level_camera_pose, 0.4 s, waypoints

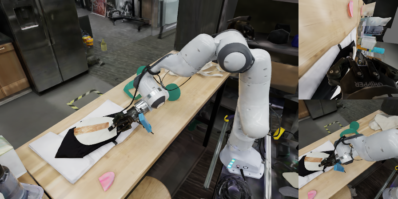R -185 752 676, -80 39 -46, -31 -92 -25, 35. Camera 838, 0 63 78, 100 -1 0
R454688419420539454469408475035

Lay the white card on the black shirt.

R465682425421540454469408475035
